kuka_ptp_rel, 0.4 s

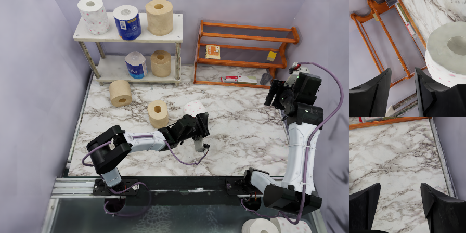R joints -16 62 78 -51 -2 -1, 287 -378 303, 78 -19 -59, -24 -97 0, 64. L joints -60 98 52 23 -2 105, 282 -105 157, 48 -78 -40, 4 48 -88, 37. Camera -159 39 958, 49 -1 -87, -1 -100 0

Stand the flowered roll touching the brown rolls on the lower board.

R: GRIP(63.8)
L: PTP_REL {A1 -5.77, A2 9.11, A3 21.60, A4 -36.23, A5 -12.08, A6 -8.14}
L: GRIP(64.4)
